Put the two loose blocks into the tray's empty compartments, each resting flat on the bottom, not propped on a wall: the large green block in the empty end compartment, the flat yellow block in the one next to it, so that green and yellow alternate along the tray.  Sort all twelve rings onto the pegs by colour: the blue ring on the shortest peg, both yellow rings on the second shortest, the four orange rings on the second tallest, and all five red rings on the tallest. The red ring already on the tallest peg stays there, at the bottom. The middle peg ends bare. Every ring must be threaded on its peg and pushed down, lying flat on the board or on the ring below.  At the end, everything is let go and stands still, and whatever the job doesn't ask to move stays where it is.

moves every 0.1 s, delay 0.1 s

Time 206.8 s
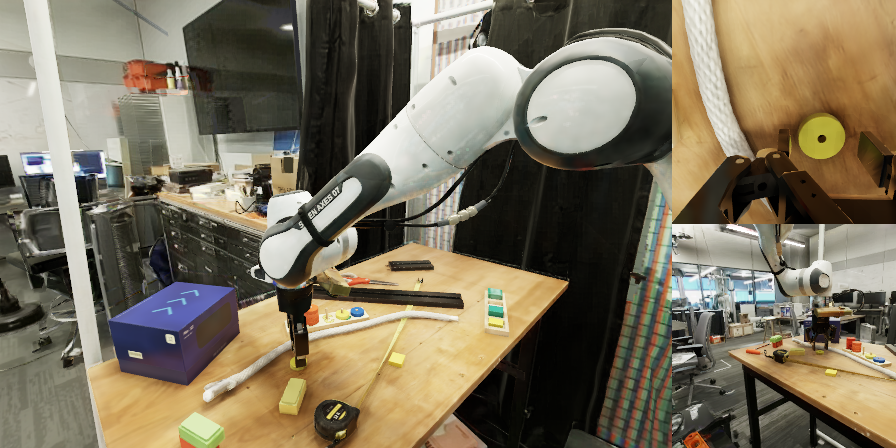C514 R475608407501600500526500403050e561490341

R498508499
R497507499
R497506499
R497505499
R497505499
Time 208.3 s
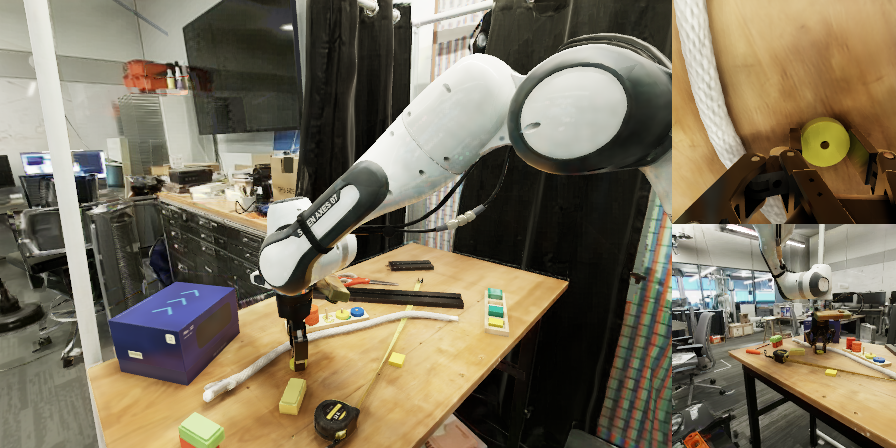C514 R475611406500600500526500404035e560491342

hold
hold
hold
hold
hold
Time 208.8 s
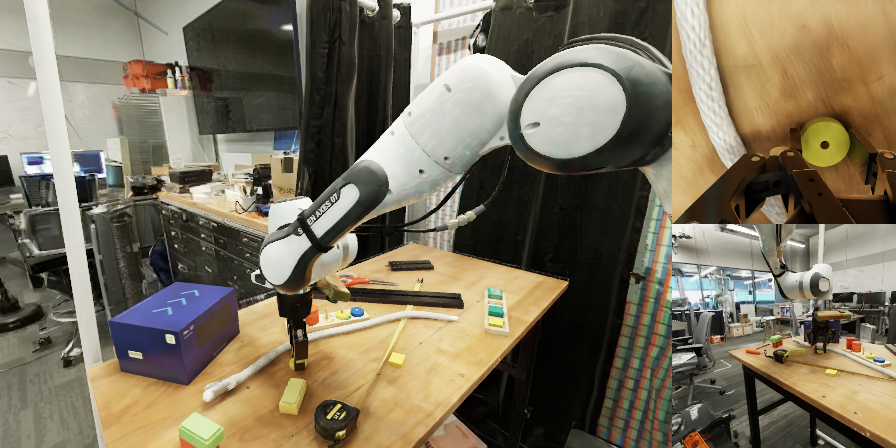C514 R475611406500600499526500404035e560490342

hold
R501480501
R501459502
R506450507
R513448510
R521459517
R526471522499500497490
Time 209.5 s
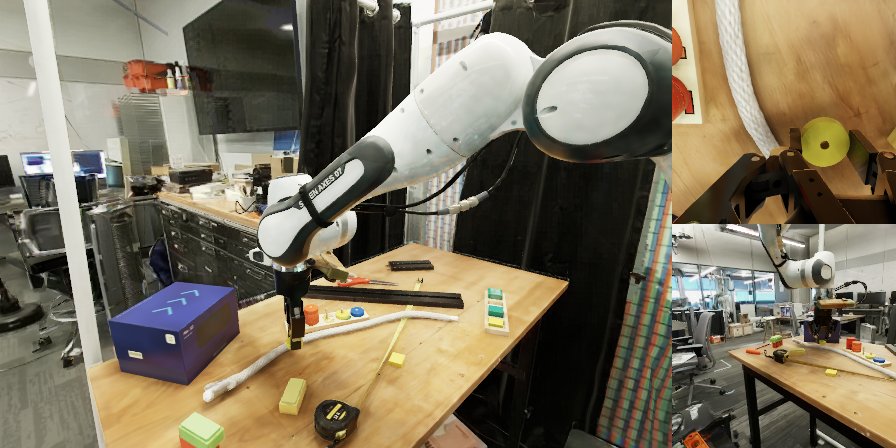C514 R474597410497600501526501403035e564488341

R530485528499500496490
R531493531499500496490
R531497533499499497490
R529499534499499497490
R528500535499500497490
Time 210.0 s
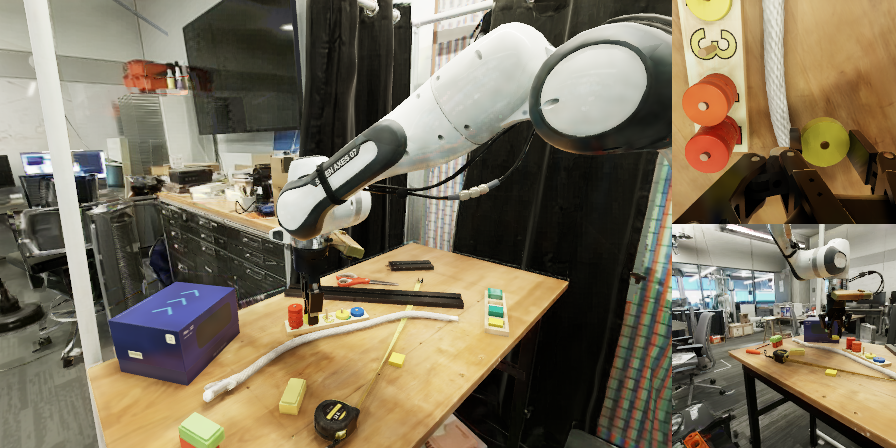C514 R484593423498600501526502404035e567487344

R526501535498500497490
R525501535498500497490
R524501536498500497490
R524501536498500497490
R523501535498500498490
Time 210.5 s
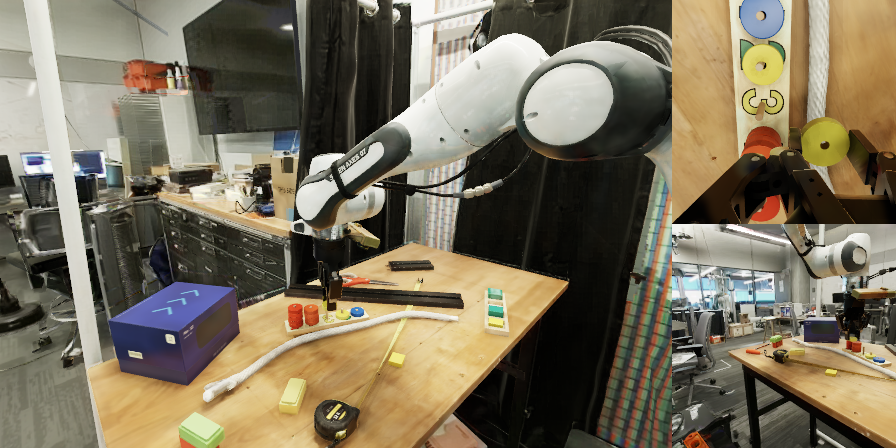C514 R494593437498600501526502404035e568489349

R517501525
R514505521
R511508517498500497490
R509509514498500497490
R507512510498500497490
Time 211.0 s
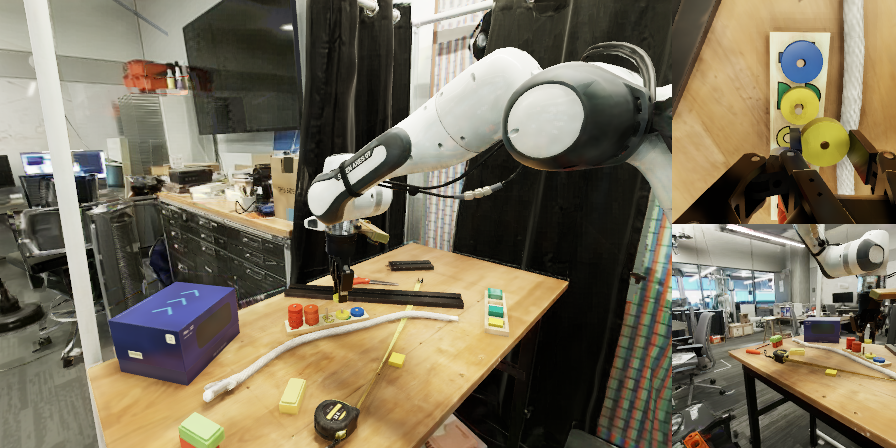C514 R499594446498600501526502403035e569492353

R505513506498500498490
R503512503
R502511502
R501510503
R501510503
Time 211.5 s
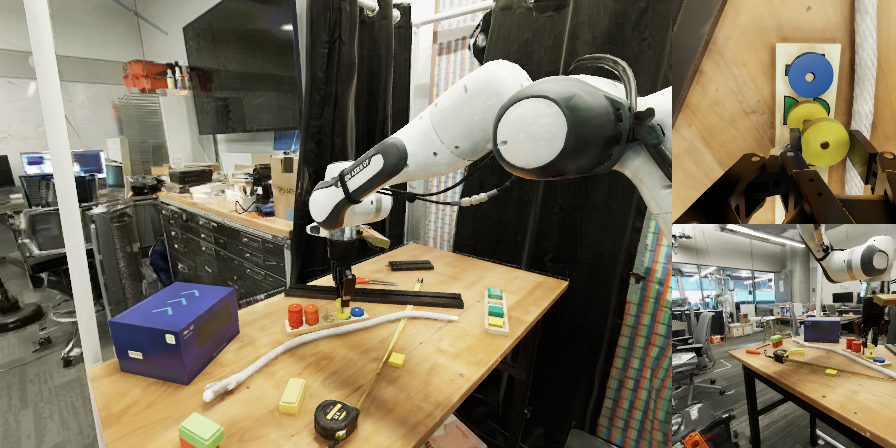C514 R500599447499600500526500404035e567494355

R501510504
R500509505
R500506505
R500504505
R500502504
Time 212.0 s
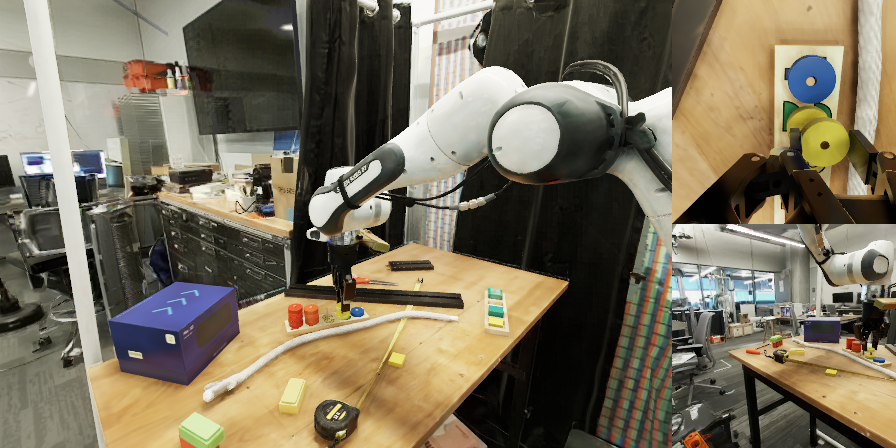C514 R500601447499600499526499404035e567495356

R500501504
R500501504
R500501503
R500501502
hold
hold
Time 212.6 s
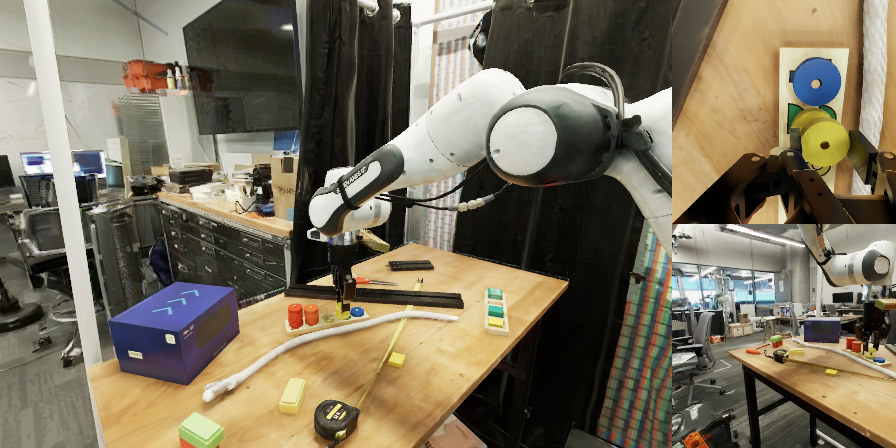C514 R500601449499600499526499403035e566495357

hold
hold
hold
hold
hold
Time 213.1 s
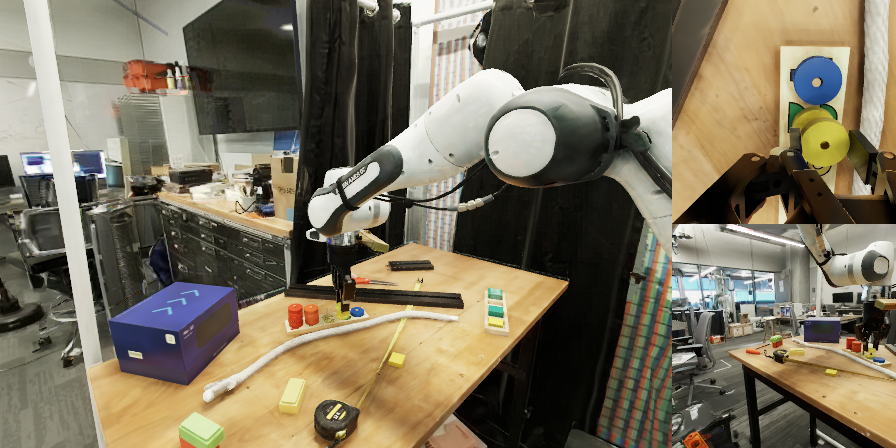C514 R500601448500600500526500404035e566496357

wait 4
R499501502
R498503504
R498503504
R498503503
R499503502
R499502502
R499501502
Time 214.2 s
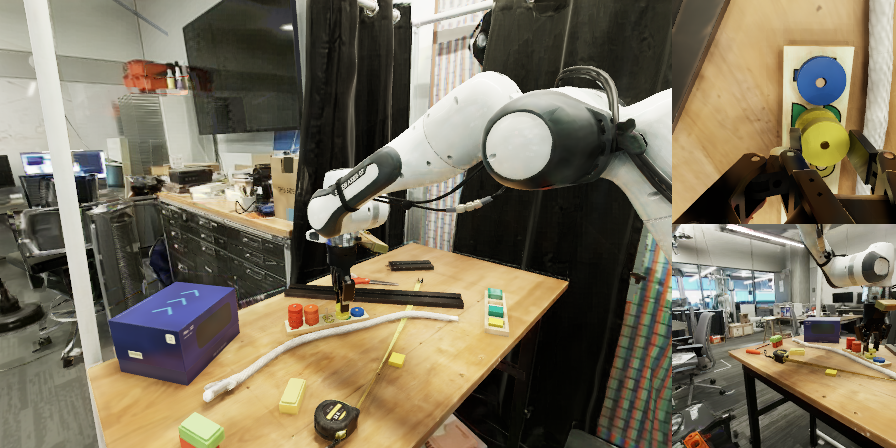C514 R500602449500600500526500404035e566496357

R499501502
hold
R500502501
hold
hold
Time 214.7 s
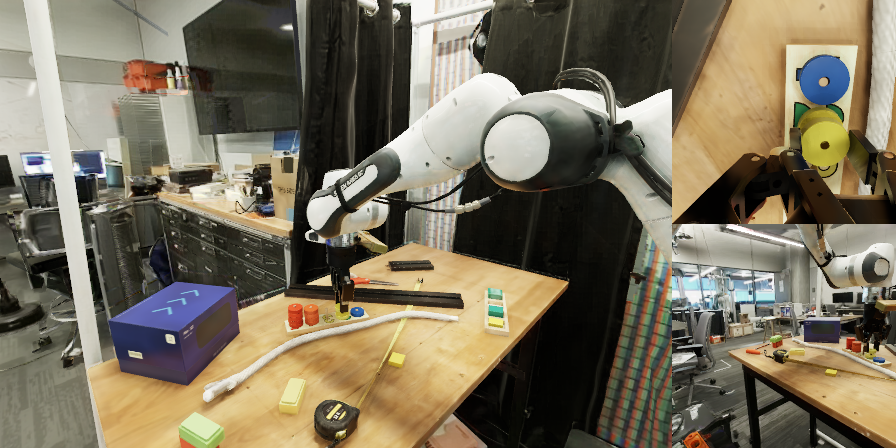C514 R499603449500600500526500404035e565497357

hold
R501501500
R501501500
R500502500
R500503500
R500504500
R499504500
R499502500
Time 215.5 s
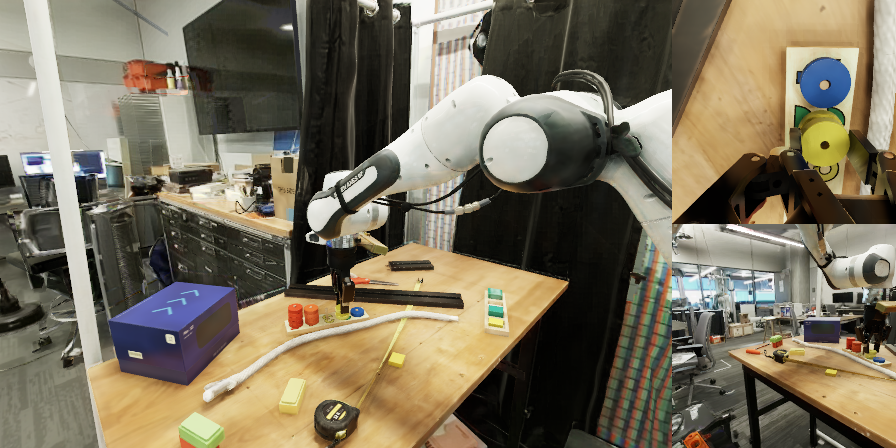C514 R500604449500600499526499403035e565497358

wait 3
R501502499
R502504498
R502505498
R502504498
R502503497500499500515
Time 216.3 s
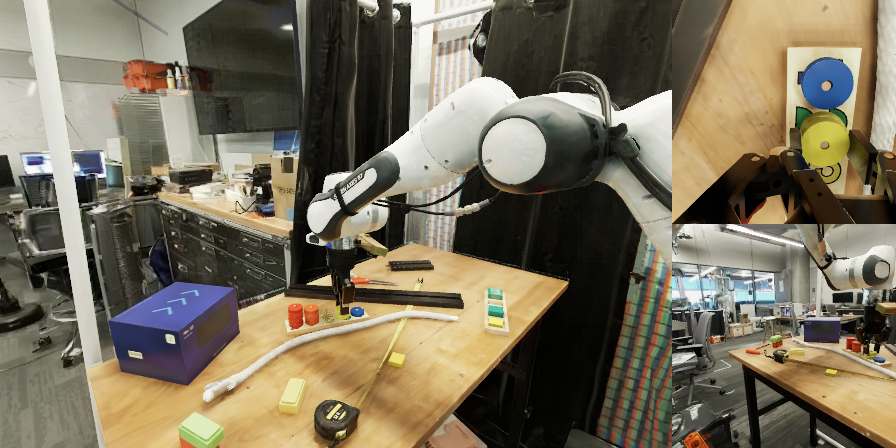C514 R500605450500600500526500403035e565498358

R502501497500499500515
R502497497500499500515
R502493497500500500507
R505477493500502500500
R507461489500503500500
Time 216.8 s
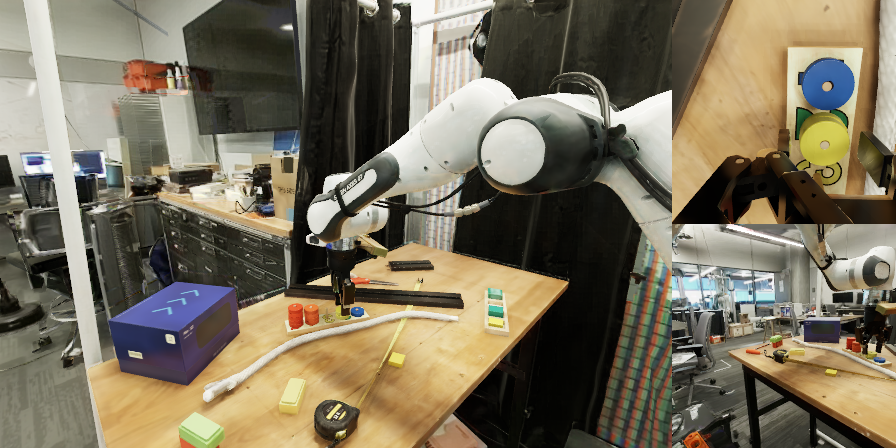C514 R499604450500600500526500403050e566497357

R514459478500508499500
R523463466499512499500
R531476454498516498500
R537487446498519497500
R539494443498520497500
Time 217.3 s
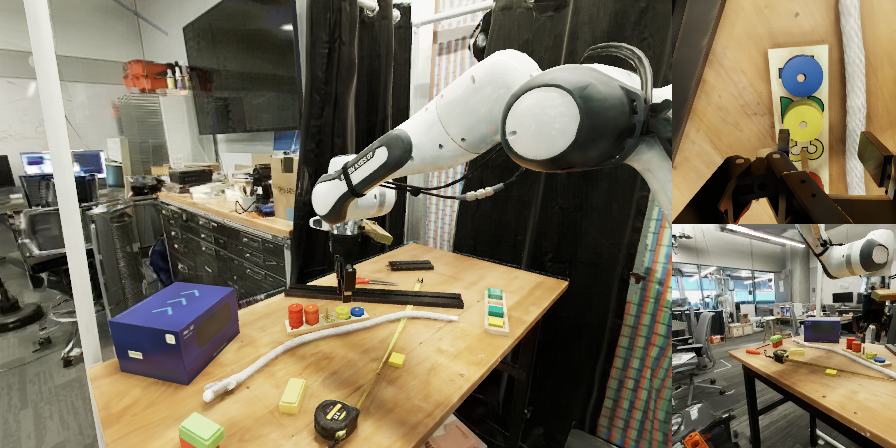C514 R503593444498600500513500401050e571489351

R539497443500520498500
R539498444500520498500
R540497445501520498500
R540496445501520498500
R540496446502520498500
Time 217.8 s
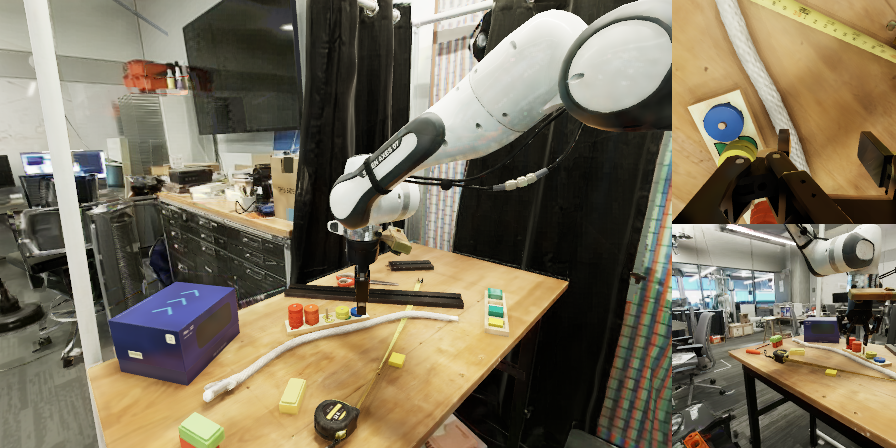C514 R513594428498600498489498401050e579480341

R532496458502514498500
R530499461502513498500
R527501465502513498500
R526503467502513498500
R522502474502509498500
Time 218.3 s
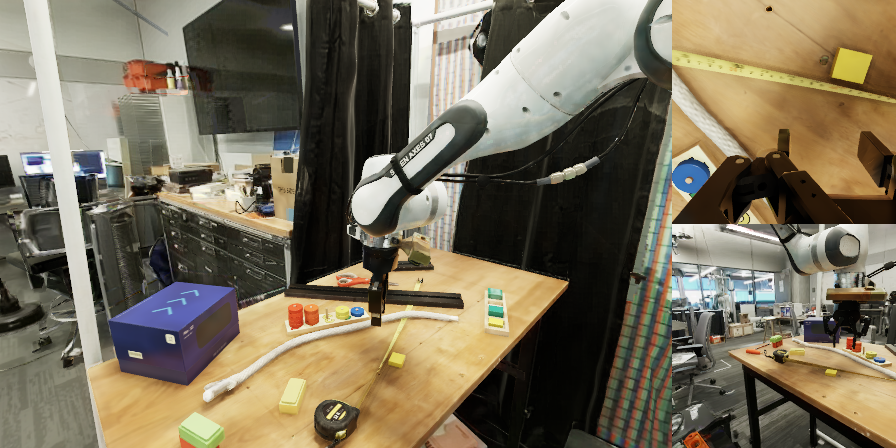C514 R520594416498600498471497404050e586475333

R519504478502507498500
R517505481502506498500
R516506482502506498500
R515506483502506497500
R515505484502505497500
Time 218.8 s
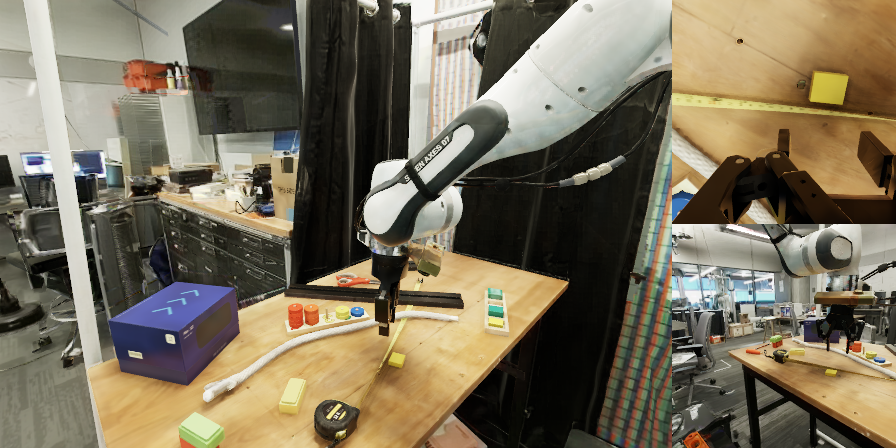C514 R523596411498600498463497407050e589473330

R514504485502505498500
R514503486502504498500
R513503486502504498500
R512502488502503498500
R510500489502502498500
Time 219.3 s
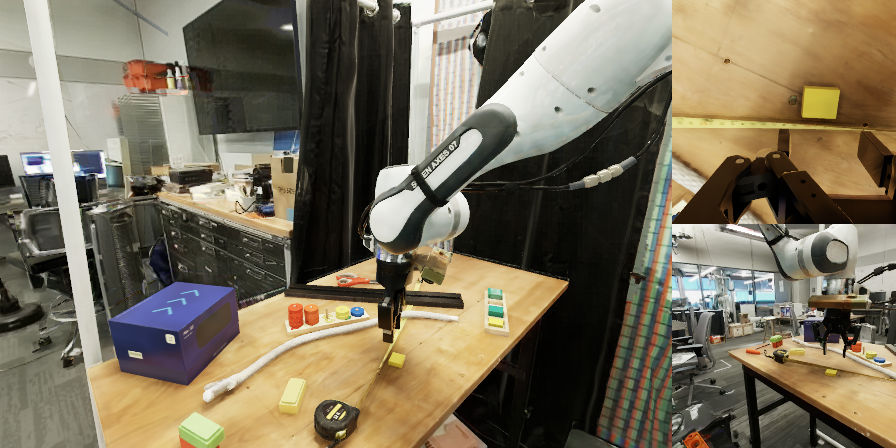C514 R525598409498600498459498409050e591473329

R509499491502501498500
R509499492502501498500
R508499493502501498500
R508499493502501498500
R507499493
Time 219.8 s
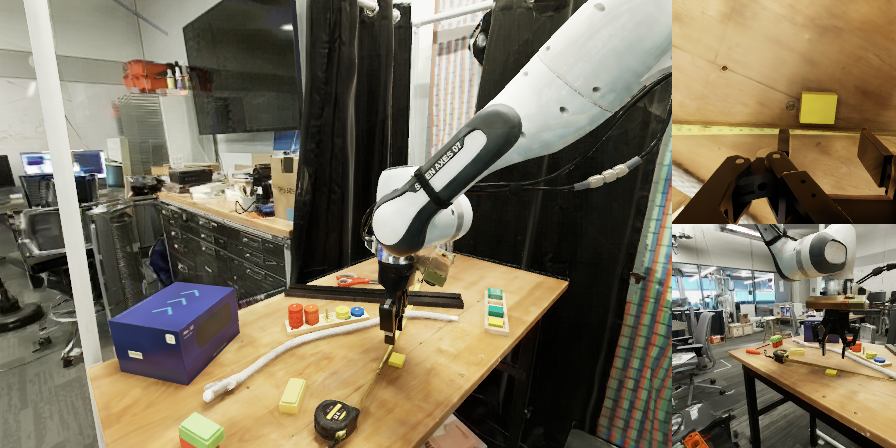C514 R526598408499600499458499409050e592472328

R505499495
R503499497
hold
hold
R499501502
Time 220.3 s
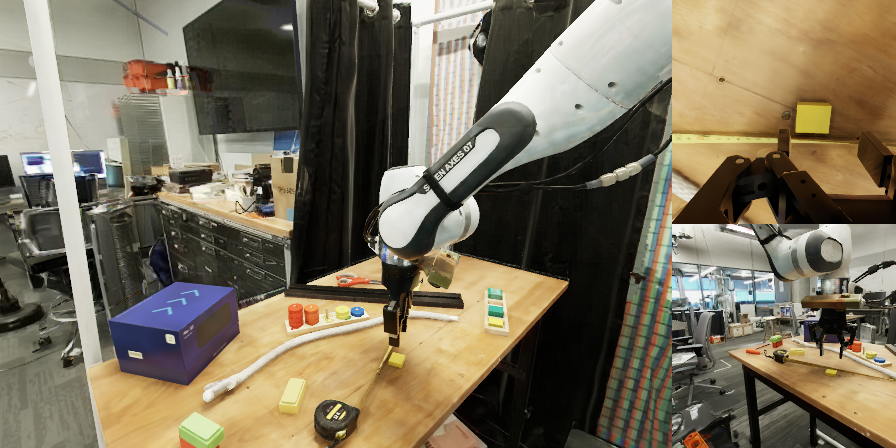C514 R528598406500600500457500410050e593472327

R499501502
R499501502
R499501502
R499501502
R499501502
R499501502
R499501502
R499511502
R498519502500501500500
R498524502500502500500
R499525500
R499522499
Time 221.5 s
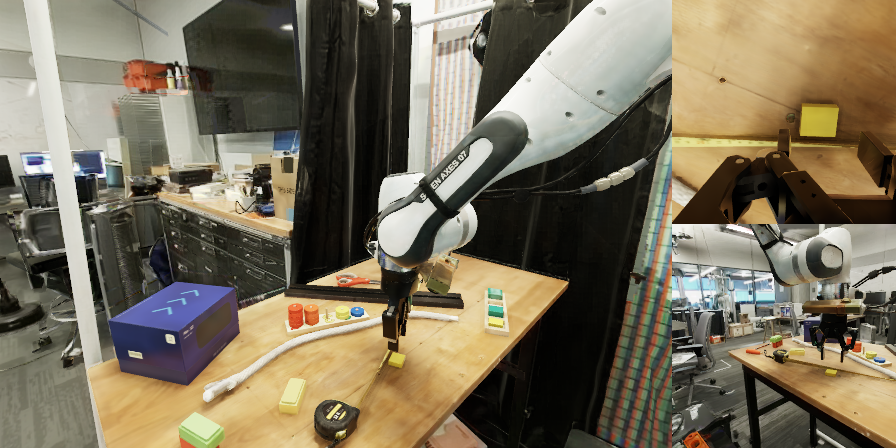C514 R527603407500600501457501410050e591473329

R499517497
R499513497
R499509496
R498508496
R498509495
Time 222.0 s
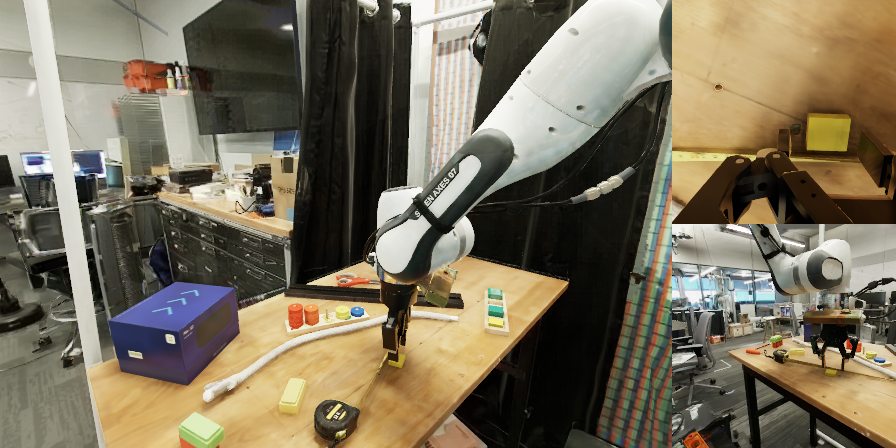C514 R528608408501600501457502410050e587474331

R498507495
R498507495
R498506495
R498505495
R498504495
